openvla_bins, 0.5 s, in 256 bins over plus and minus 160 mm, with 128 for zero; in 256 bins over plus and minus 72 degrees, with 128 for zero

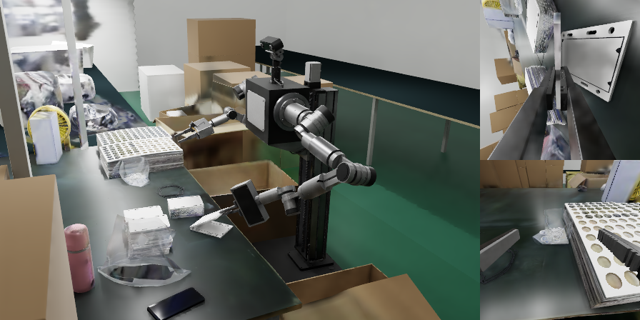R -315 -111 2272, -89 41 -17, -32 -33 89, 92. L -66 207 1720, -77 33 55, 45 89 8, 5. Base. Camera 868, 0 -94 -34

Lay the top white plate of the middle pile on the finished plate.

128 128 128 128 128 128 255 128 136 131 128 127 128 226 128 128 128
